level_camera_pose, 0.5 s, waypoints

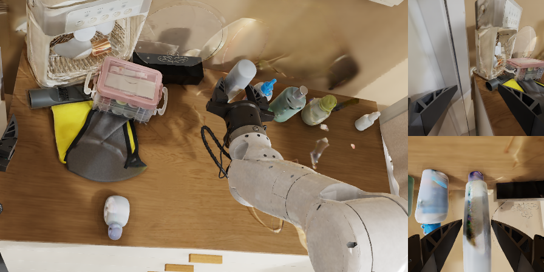R 355 772 483, 0 34 94, -100 0 0, 57. L -118 774 333, 22 29 93, 97 3 -24, 90. Camera 873, 32 87 39, 94 -34 0
R589693371500534594400500500057 L470693333522529593597503476090

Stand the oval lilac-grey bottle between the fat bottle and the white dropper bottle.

R581688356499549587400499500059
